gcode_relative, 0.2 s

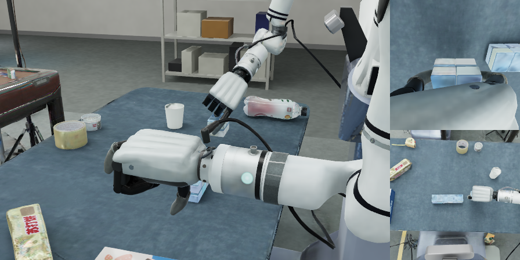R 356 -156 78, 26 1 -97, 0 100 1, 63, tips -1 88 133, -11 141 144, -16 84 81, -32 81 71, -50 77 73. L 335 384 179, 40 -53 -75, 89 3 45, 98, tips 14 72 137, 26 159 141, 29 87 84, 40 81 67, 53 86 53. Camera 107 864 474, 28 -89 -36, -96 -30 0

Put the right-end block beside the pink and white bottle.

T1 G91 G1 X-6.7 Y-14.4 Z0.5 A0.1 B0.1 C-5.1 S47.8
